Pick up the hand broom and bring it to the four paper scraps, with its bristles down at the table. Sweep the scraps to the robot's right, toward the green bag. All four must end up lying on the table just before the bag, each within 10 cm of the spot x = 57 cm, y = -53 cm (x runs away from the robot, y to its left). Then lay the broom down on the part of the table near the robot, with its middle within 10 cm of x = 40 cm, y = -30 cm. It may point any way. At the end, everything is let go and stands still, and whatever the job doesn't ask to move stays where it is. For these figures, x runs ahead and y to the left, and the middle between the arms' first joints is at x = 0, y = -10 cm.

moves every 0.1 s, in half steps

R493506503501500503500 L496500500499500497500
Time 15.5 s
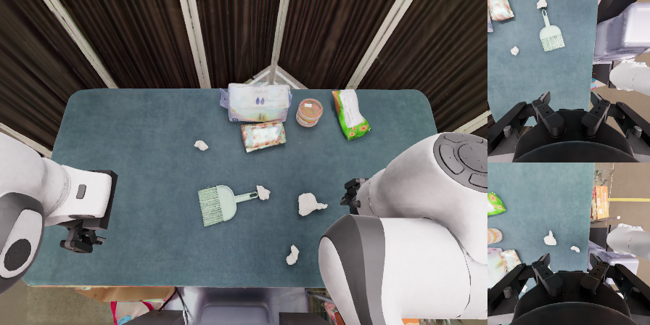C569 R555642269501600497500497400085e553556152 L429643272500600498500498400085e428556155

R486514508500498504500 L490498501500500493500
R471532517500496512500 L477496500499500486500
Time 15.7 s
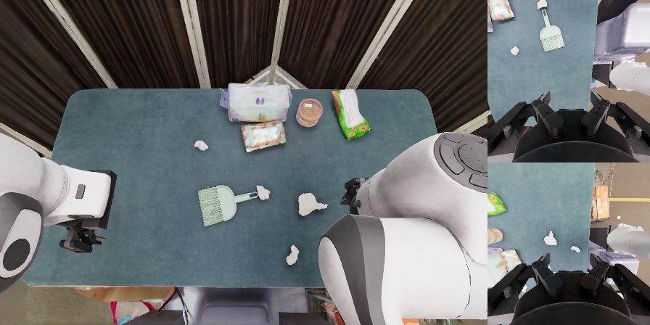C569 R555642269501600498500498400085e553556153 L429643272500600498500498400085e428556155

R454550526499494518500 L462494501502500478500
R437570535496492523500 L453492500501500471500
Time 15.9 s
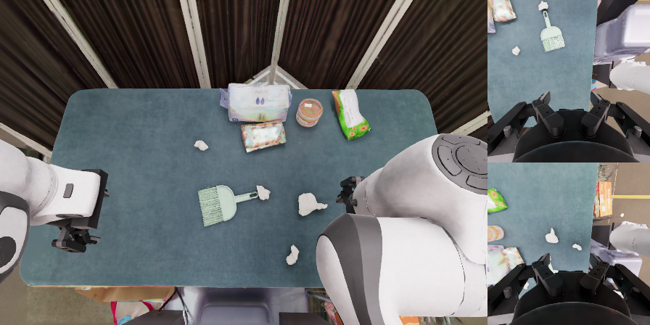C569 R553644271498600499501499400085e553555154 L426642272505600499500499400085e427556155

R431582538493490526500 L450490498502500466500
R429586541492490528500 L450490498500500465500
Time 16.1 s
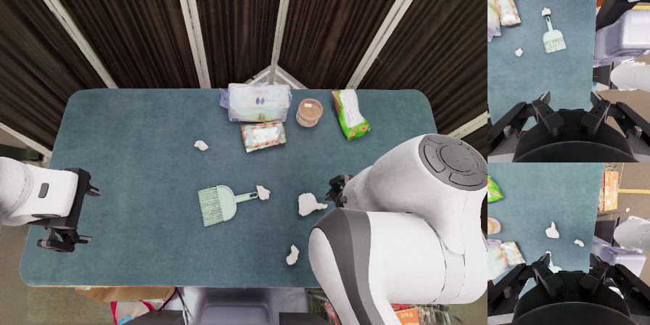C569 R548649273492600499503499400085e555554158 L422642273512599500500500400085e425556155

R429588544492490528500 L451488496498500464500
R430586542492490528500 L453488497497500466500
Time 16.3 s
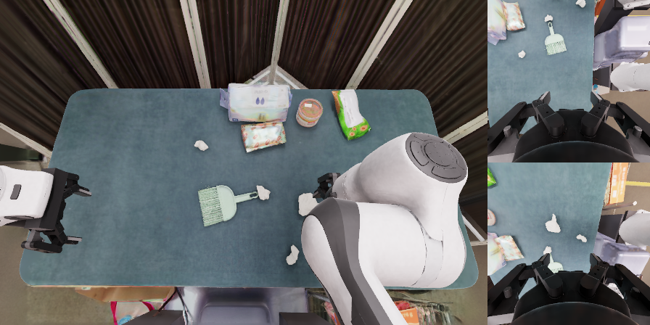C569 R543654276486599498505498400085e556551165 L418641272520598501500501400085e424556155

R430584542492490528500 L453490500497500466500
R430582542493490526500 L452492502496500465500
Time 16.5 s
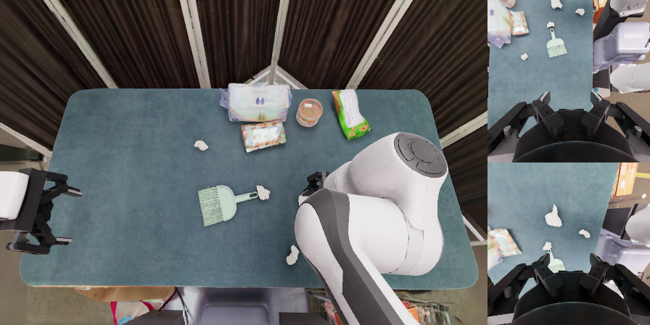C569 R538660278479598496507498400085e557549172 L414640272528596502501502400085e422556155

R431580545493492526500 L451494503496500465500
R432578548493492526500 L450494505496500465500
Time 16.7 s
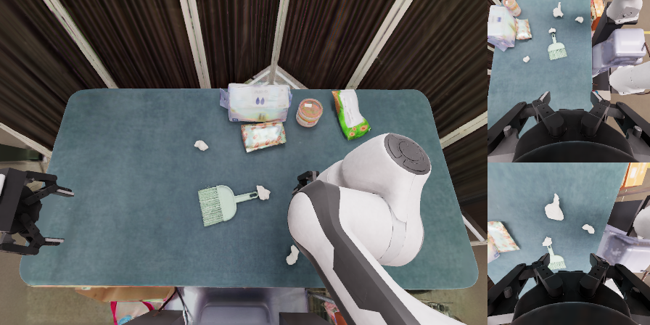C569 R533665281473596495509498400085e557548179 L411639272536593502501502400085e421555157

R432578550493490526500 L449494507495500466500
R434580551494490525500 L449494507495502466500
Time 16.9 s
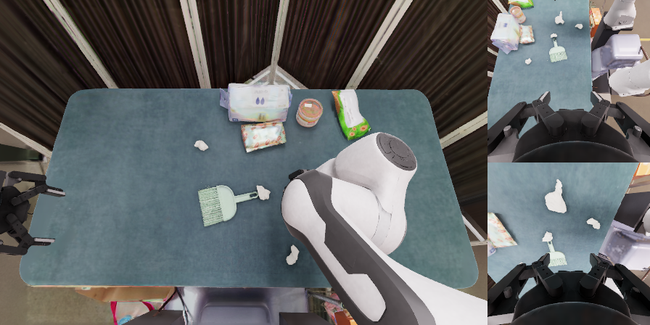C569 R528669283466594494511497401085e556548186 L407638272543590502502502400085e419554160

R434582551494490525500 L451494508496502467500
R434582551496492523500 L460494509496502472500
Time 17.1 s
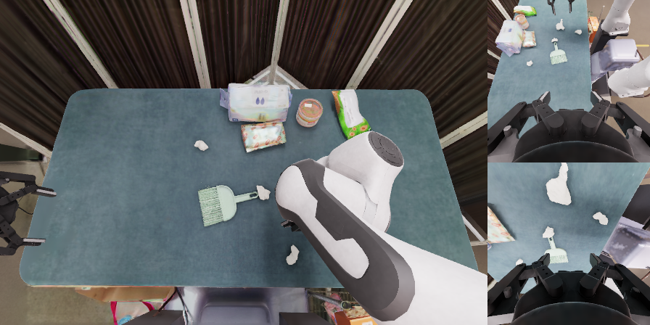C569 R525673285462592493513497401085e555548192 L404638271548588502502502400085e418553162

R436584552496492523500 L472496509496502479500
R436584552497492524500 L488498509497502486500
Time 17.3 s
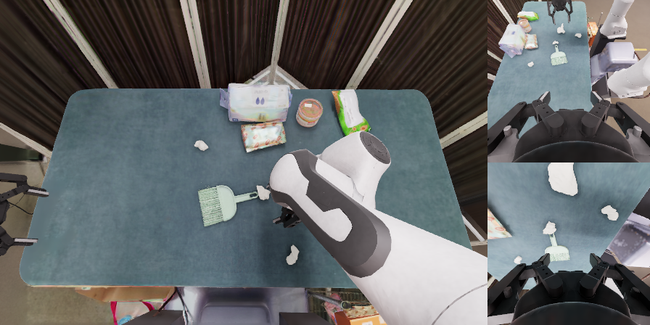C569 R519679288455589491516498401085e553549203 L400638271553585503503501400085e417552165

R436584552497490524500 L499498509496504491500
R439584552498490522500 L507498509497504493500
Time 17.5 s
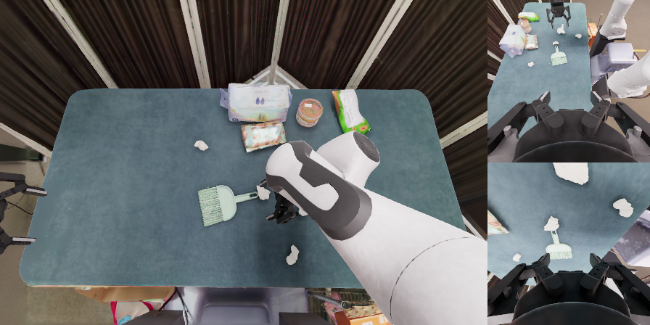C569 R515684291450586490518499402085e550550210 L399638272553585502502501400085e417552167

R442578549498492520500 L508498507497504493500
R449566539497492517500 L507498504497502493500
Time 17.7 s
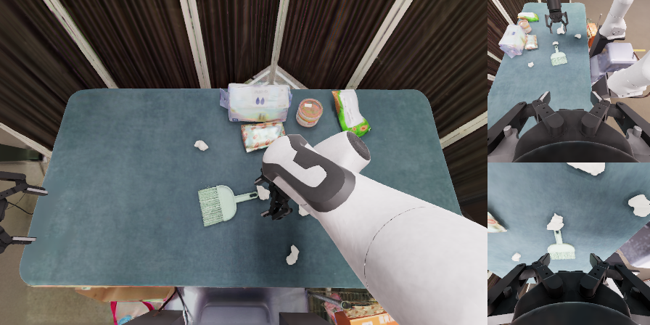C569 R511689295447584489519499402085e548553218 L400637272554584502502501400085e417552167

R453556532495494516500 L505498503498502492500
R456544527495494516500 L502500504499502495500
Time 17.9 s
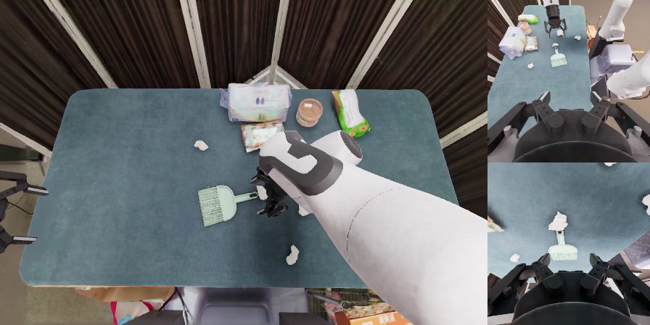C569 R509692296444582488520499402085e546555223 L400637272555583501502500400085e417552168

R461536523496494514500 L500502504
R465530519499496513500
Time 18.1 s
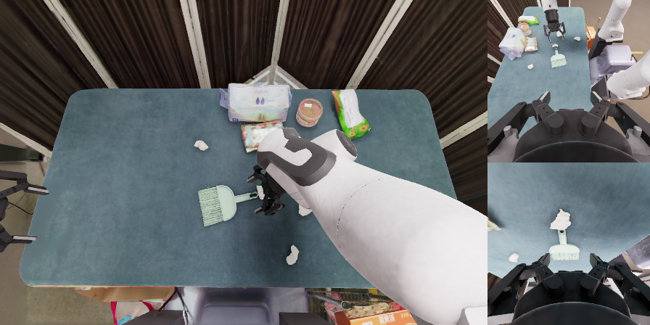C569 R507694298443581487521499402085e545557226 L400637272556583501501500400085e417551169

R472528516497496512500
R475524511498496511500
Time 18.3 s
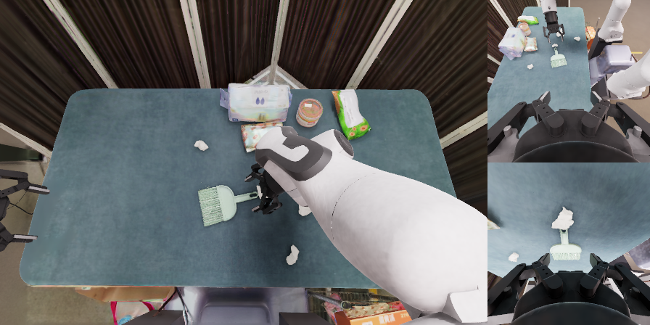C569 R505696299442580486522499402085e545558228 L400638273556583500501500400085e417551169

R477522512498498511500
R478522513498498511500
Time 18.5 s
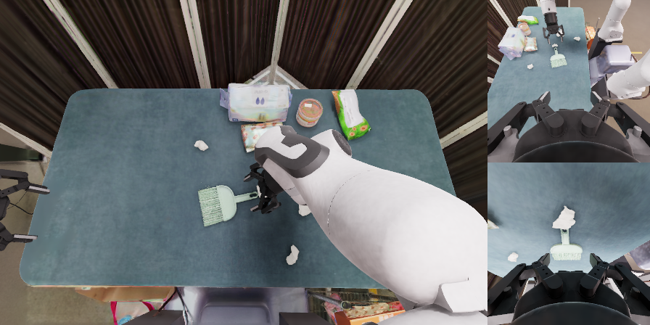C569 R504696299441580486523500403085e544558229 L400637273556583500501500400085e417551170

R477524512498498511500
R480522509498498511500
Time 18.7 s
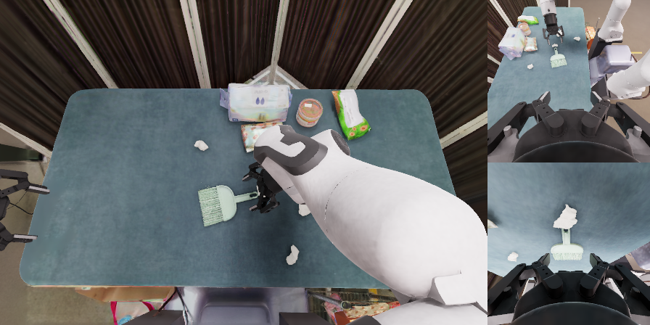C569 R503697300440579486523500403085e544559230 L400637273556583500501500400085e417551170

R483518509497498510500
R489514507498498508500
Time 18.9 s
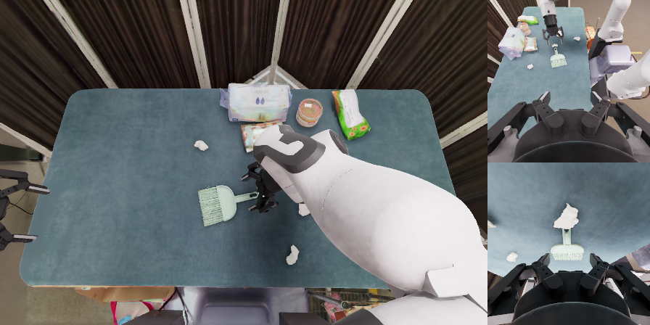C569 R502698300440578485523500403085e544560231 L400637273556583500501500400085e417551170

R491512507498498508500
R492510505499498506500
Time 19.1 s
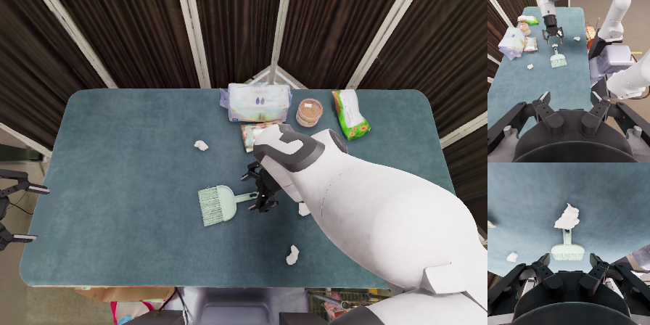C569 R502698300439578485523500403085e544560232 L400637273556583500501500400085e417551170

R491510504499500506500
R493510503
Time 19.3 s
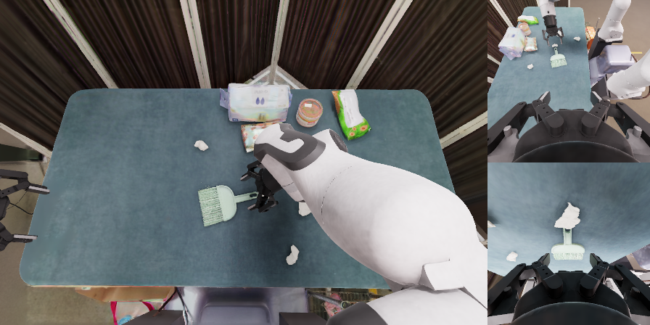C569 R502699300439577485524500403085e544560232 L400637273556583500501500400085e417551170

R495508501
R497504501
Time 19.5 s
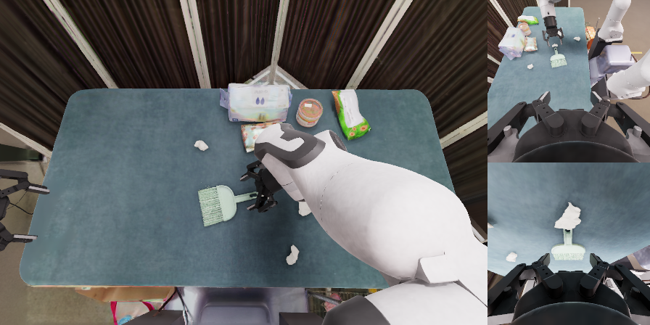C569 R502699301438577485523500403085e544561233 L400637273556583500501500400085e417551170

hold
hold
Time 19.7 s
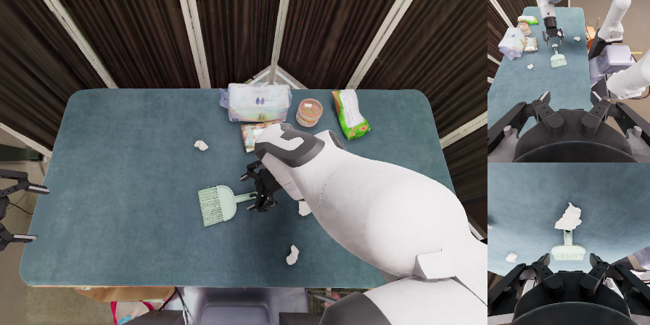C569 R501700301437576485523500403085e543562234 L400637273556583500501500400085e417551170

R500496500
hold
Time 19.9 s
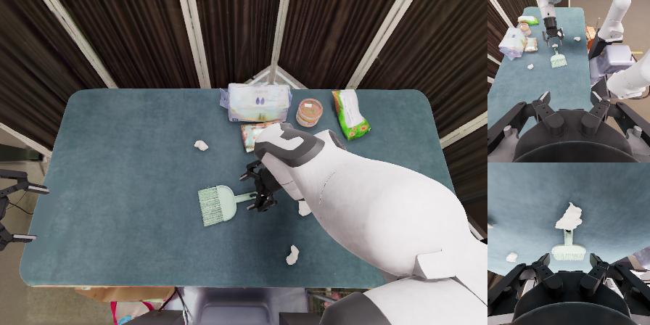C569 R501700301437576485523500403085e543562234 L400637273556583501501500400085e416551169

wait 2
L502502497
L502502497
L502502497
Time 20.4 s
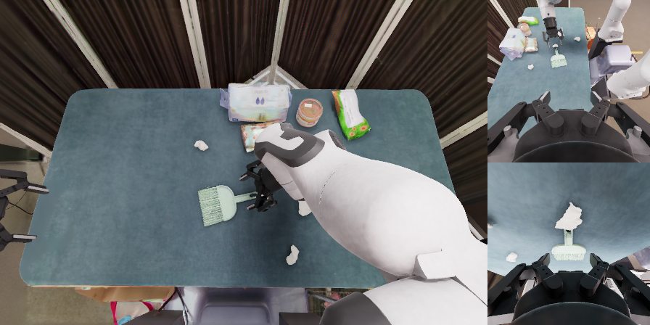C569 R501700301437576485523500403085e543562234 L400637273556583501501500400085e416551169

R501502498500500500460
R498508499500500500460
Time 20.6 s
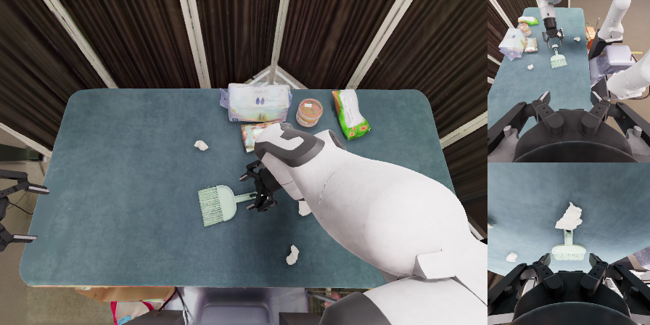C569 R501700301437576485523500403075e543562234 L400637273556583501501500400085e416551169

R498520499500500500460
R497530501500500500474
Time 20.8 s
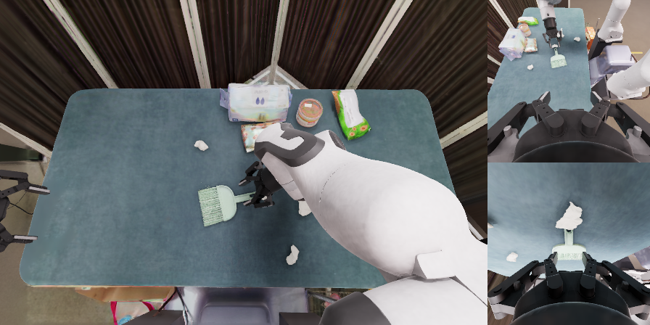C569 R501700301437576485523500403048e543562234 L401637272556583501501500400085e416551169

R497542501500500500488
R498550503
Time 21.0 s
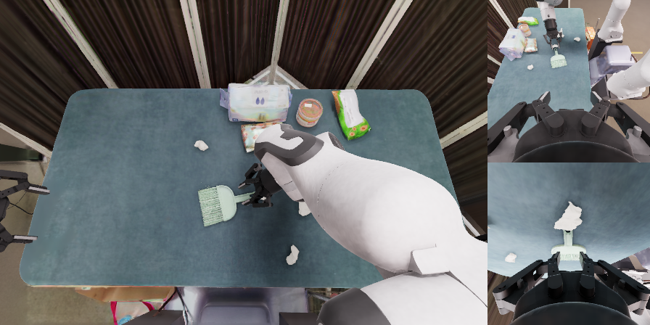C569 R501701301436576485523500403042e543562235 L401637272556583501501500400085e416552169

R499554506
R498552511
